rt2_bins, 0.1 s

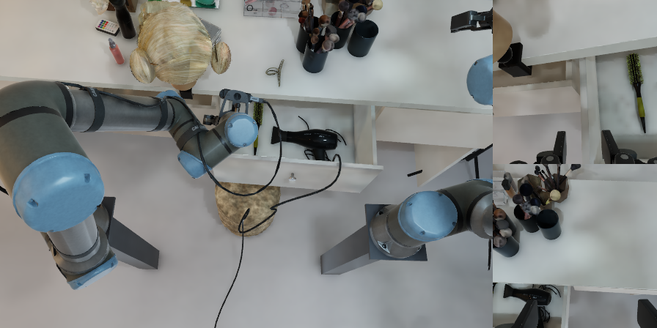R 376 -509 431, 49 1 -87, 1 -100 0, 87. L 309 56 77, 52 17 -84, -4 -97 -23, 35. Camera -224 -8 1129, 35 -1 -94, 2 -100 2

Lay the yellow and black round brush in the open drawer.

0 128 128 128 128 128 128 1 133 114 110 129 131 127 152
